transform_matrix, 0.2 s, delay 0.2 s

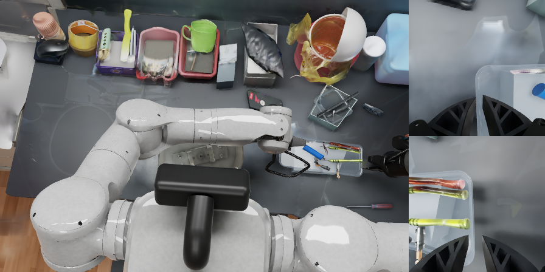R 241 -469 56, 7 41 -91, -5 -91 -42, 15. L 288 -214 55, 10 -25 -96, -5 -97 24, 17. Camera -2 -8 1165, 26 2 -96, 9 -100 0
right matrix: 0.996 -0.052 0.075 0.241 -0.079 -0.908 0.412 -0.469 0.046 -0.416 -0.908 0.056; gripper: 0.015
left matrix: 0.994 -0.052 0.097 0.288 -0.027 -0.969 -0.245 -0.214 0.107 0.241 -0.965 0.055; gripper: 0.017

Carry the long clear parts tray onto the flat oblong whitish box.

right matrix: 0.995 -0.049 0.084 0.240 -0.080 -0.905 0.417 -0.489 0.056 -0.422 -0.905 0.116; gripper: 0.016
left matrix: 0.993 -0.046 0.105 0.287 -0.019 -0.969 -0.245 -0.202 0.113 0.241 -0.964 0.126; gripper: 0.018
